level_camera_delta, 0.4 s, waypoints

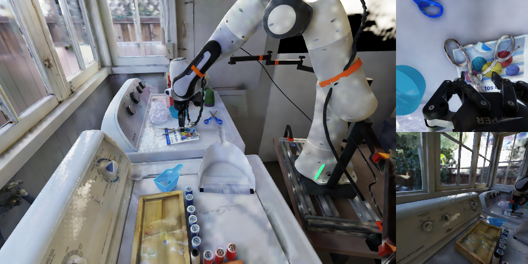R -80 532 878, 1 100 2, 2 2 -100, 63. Camera 558, 0 54 84, 100 0 0

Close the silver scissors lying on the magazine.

R497513497498502501501
